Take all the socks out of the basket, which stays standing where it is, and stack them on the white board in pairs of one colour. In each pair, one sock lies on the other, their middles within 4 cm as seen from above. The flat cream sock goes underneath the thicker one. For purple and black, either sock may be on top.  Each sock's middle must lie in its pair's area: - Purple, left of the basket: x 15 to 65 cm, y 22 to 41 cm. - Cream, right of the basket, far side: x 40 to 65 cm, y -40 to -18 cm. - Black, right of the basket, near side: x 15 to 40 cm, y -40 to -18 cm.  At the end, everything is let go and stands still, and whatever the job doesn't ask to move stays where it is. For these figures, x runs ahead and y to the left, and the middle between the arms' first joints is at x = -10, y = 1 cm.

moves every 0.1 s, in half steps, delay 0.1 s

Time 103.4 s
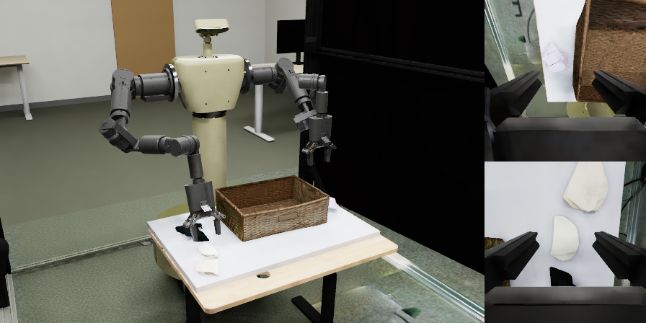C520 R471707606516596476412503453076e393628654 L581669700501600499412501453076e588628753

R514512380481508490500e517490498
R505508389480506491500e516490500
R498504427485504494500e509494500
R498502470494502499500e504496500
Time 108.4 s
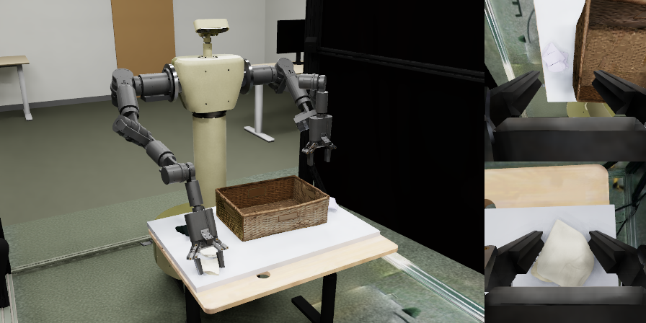C520 R476719576523590462411503454064e407624657 L581669700501600499412501453076e588628753

R500500500500500500495e512496504
R499500502500500500495
R497500501500500500495e510498503
R498502499500500500508e512496504
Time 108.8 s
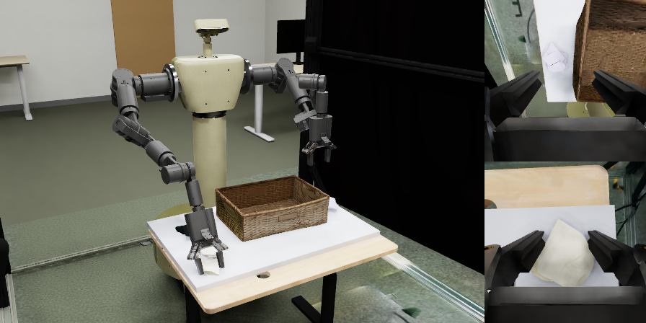C520 R476718577523590462412503454062e407624657 L581669700501600499412501453076e588628753

Re513496505
Re512498504
Re512498504
Re512496504
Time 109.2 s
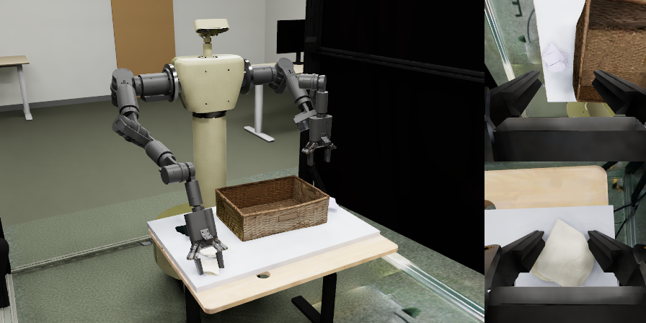C520 R476718576523590462411503454062e406624656 L581669700501600499412501453076e588628753

Re512496504
Re512498504
Re513498505
R502492501e495500497
